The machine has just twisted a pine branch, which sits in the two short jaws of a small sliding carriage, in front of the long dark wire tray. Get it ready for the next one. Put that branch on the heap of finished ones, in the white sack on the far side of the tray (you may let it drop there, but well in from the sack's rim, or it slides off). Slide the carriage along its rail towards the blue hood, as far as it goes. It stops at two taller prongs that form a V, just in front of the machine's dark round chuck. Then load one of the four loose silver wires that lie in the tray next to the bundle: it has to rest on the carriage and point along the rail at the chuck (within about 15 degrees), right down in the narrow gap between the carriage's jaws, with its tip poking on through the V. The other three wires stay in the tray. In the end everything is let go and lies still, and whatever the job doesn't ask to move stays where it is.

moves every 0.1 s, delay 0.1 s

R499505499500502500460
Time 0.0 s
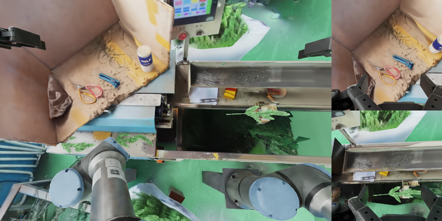C570 R600587321501589547600502494088 L404581330498586551600503499087

R497510499500505500460
R493522498501511499460
R491531497501516499461
R488541495501521498478
R487545494501523498485
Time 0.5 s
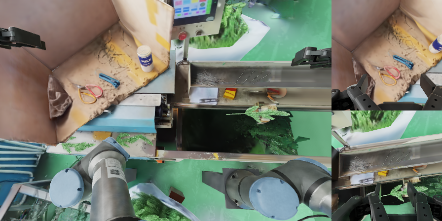C570 R597595320509588546598501479041 L404581330498586551600503499087

R485548494502524498500
R486548494502524498500
R486549494502524498500
R486550494501524498500
R484553494501526498500
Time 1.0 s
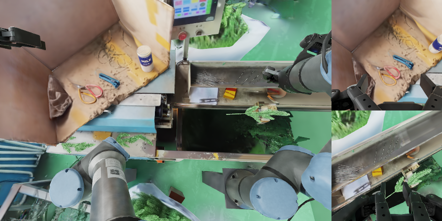C570 R591617317528587541583499444032 L404581330498586551600503499087

R484555493501527498500
R482559492502530497500
R482563492502531497500
R480568491502534497500
R479571490502535497500
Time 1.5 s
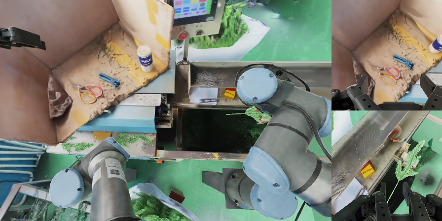C570 R582647314549584523545499411032 L404581330498586551600503499087

R480566491502533497500
R482559492501529498500
R488541494501520499500
R492528496501514499500
R496511499501506499500
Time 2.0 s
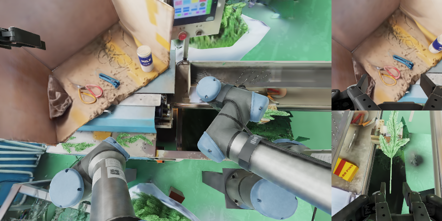C570 R575670310557582503506500400032 L404581330498586551600503499087

R498505500
hold
hold
R502503501
R504506501
R512516502
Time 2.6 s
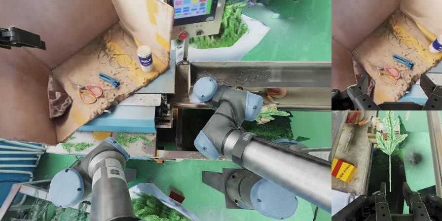C570 R574672310557582502503500400032 L404581330498586551600503499087

R517522502
R522527503
R521526503
R517520502
R511513501
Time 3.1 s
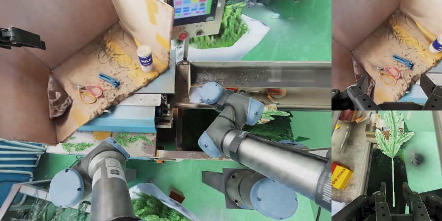C570 R583683312557582502503500400032 L404581330498586551600503499087

R505506500499501500468
R503503500499501500468
R501501499500500500468
R500500500500500500484
R500500500500500500493
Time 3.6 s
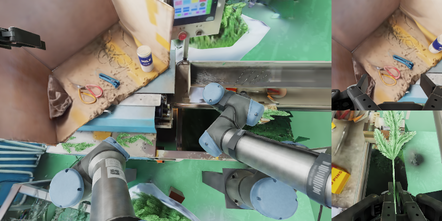C570 R584684312557582502503500400008 L404581330498586551600503499087

R500500500500500500493
R500500500500500500493
hold
hold
R500493500
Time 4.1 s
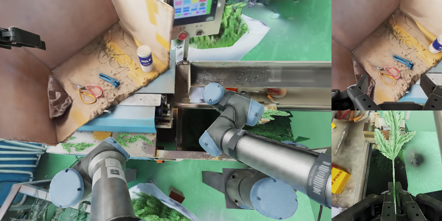C570 R584684312557582501503500400008 L404581330498586551600503499087

R500486500
R500469500
R500457501
R506453512501495500493
R513458523501491499493
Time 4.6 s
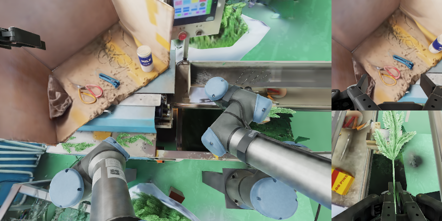C570 R584673312557582502503500400008 L404581330498586551600503499087

R525471543502484498493
R532481555502480498493
R536491562502477497493
R536495560502478497493
R534498557502479497493
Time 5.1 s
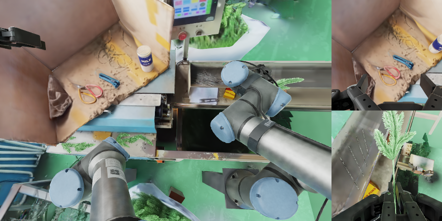C570 R597662336556579522534503406008 L404581330498586551600503499087

R534498555502480497493
R532498553501480497493
R532498553501480497493
R531498556501479497493
R531499557502479497493
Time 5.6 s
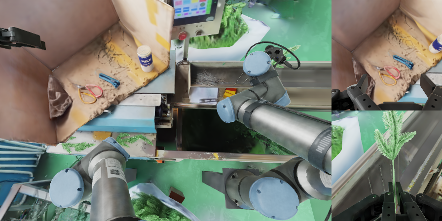C570 R611661359550577540560503420008 L404581330498586551600503499087

R531500563502477497493
R530500566502476498493
R527501571502475498493
R524503572503476498493
R519505574503476497493
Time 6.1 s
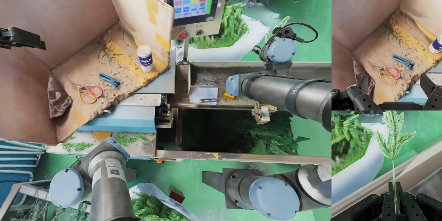C570 R624661389534573559585503447008 L404581330498586551600503499087

R515506574503476497493
R508508575503477498493
R503510575503477499493
R496512575503478499493
R492513574503479499493
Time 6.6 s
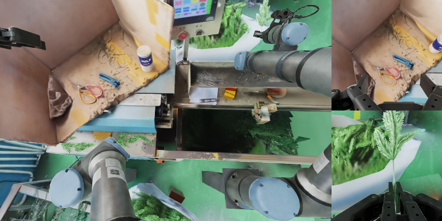C570 R628664423512569571598502482008 L404581330498586551600503499087

R485515572503481500493
R481516571503482500493
R477518570503482500493
R476518570503482500493
R476519569503482500493
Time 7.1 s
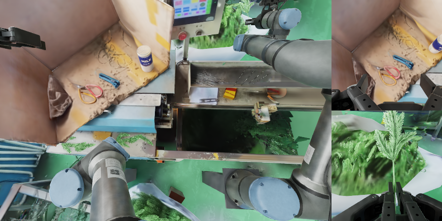C570 R620670456489565575599501513008 L404581330498586551600503499087

R476519568503483500493
R480516557503486500493
R483513547502488500493
R489509528501492500493
R493507518500495500493
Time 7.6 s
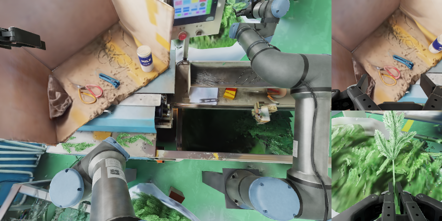C570 R611676483472562573593500536008 L404581330498586551600503499087

R498503506500498500521
R500501503500499500521
R500501500500500500521
R501501500500500500511
R501502500
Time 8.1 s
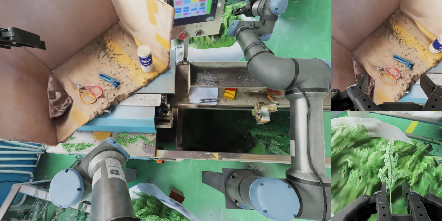C570 R609677486470562573592500539028 L404581330498586551600503499087

hold
hold
hold
hold
R502499495
R504498490499500500500
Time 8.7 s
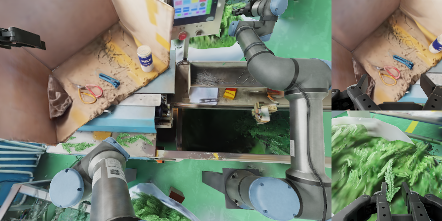C570 R610678486470562573592500539028 L404581330498586551600503499087

R509492473497500499500
R514485460496500498500
R520481443495500497500
R523480436495500497500
R524479430494500497500
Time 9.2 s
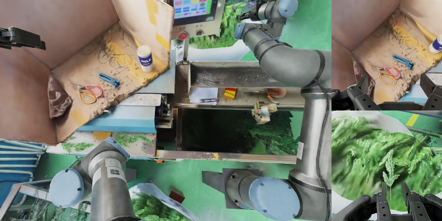C570 R616674466471568568592500539028 L404581330498586551600503499087

R524479431494500497500
R524480431493500497500
R524481430493499497500
R522482429493497496500
R519484428494495495500
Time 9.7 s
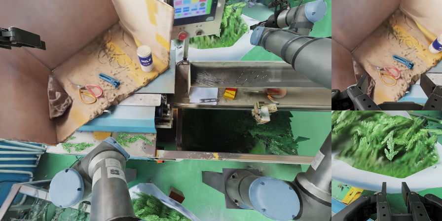C570 R627666434474576560592500540028 L404581330498586551600503499087

R517488427493493494500
R515490426493492493500
R513493425493489492485
R511495425493487491485
R510498425493484491485
